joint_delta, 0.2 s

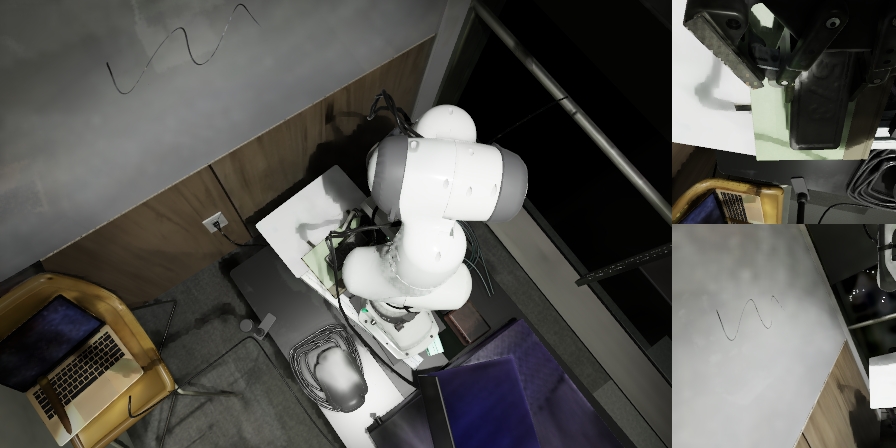R joints -43 0 0 -172 41 121 -4, 168 17 100, -2 81 -59, -98 -14 -16, 49. Camera -71 216 1308, 25 -17 -95, -56 -83 0

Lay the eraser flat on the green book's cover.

R495509499511508494491459
